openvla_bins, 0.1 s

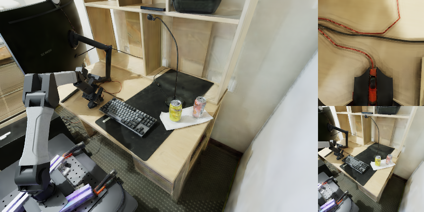R -425 -24 973, 22 37 90, 90 28 -34, 62. Camera 633, -1 -75 -66

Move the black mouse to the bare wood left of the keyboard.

126 127 127 128 127 127 91
